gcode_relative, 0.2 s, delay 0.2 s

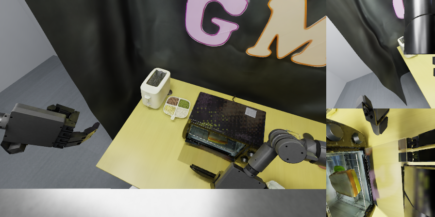R 189 -322 109, 64 -29 -71, 3 -91 40, 50, tips -107 -44 148, -125 -94 147, -107 -117 147, -51 -80 41, -34 -101 42. L 354 402 364, 90 29 -33, 29 -96 -4, 163, tips -105 6 160, -199 182 118, -177 207 118, -47 84 40, -29 104 40. Base. Camera 36 0 850, 59 0 -81, 0 -100 0

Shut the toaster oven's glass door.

T1 G91 G1 X4.2 Y-1.5 Z10.4 A-0.2 B0.0 C0.0 S46.8
T1 M100 (middle) -0.2 -0.4 1.2
T2 G91 G1 X0.0 Y0.0 Z0.0 A0.0 B0.0 C0.0 S162.2
